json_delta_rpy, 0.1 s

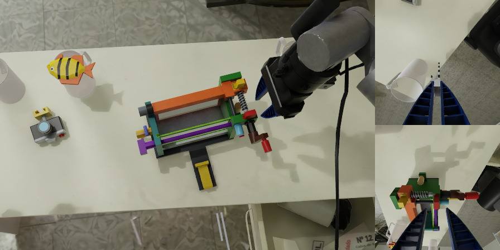R 452 -120 208, -7 25 -96, -96 -28 0, 34. L 259 503 177, 0 -2 -100, -76 -65 2, 10. Camera 138 31 1125, 28 1 -96, 2 -100 0

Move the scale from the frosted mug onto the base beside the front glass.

{"left": {"position": {"x": 5.7, "y": -27.0, "z": -1.2}, "rotation": {"roll": -1.1, "pitch": 0.2, "yaw": -1.6}, "grip": 0.00}}
